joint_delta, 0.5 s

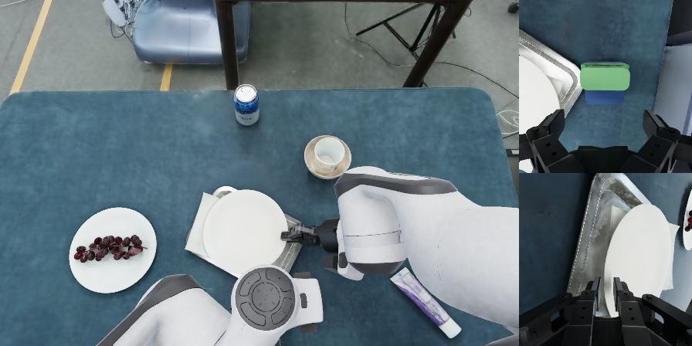R joints -16 24 21 -141 83 142 69, 438 -92 34, 11 72 -69, 10 68 73, 16. L joints -7 -9 -41 -157 -12 150 2, 273 -32 127, -1 0 -100, -99 -10 1, 85. Camera 250 -28 882, 38 2 -92, 2 -100 -1

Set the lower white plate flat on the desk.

R495509505506516477485501 L500500500500500500500501
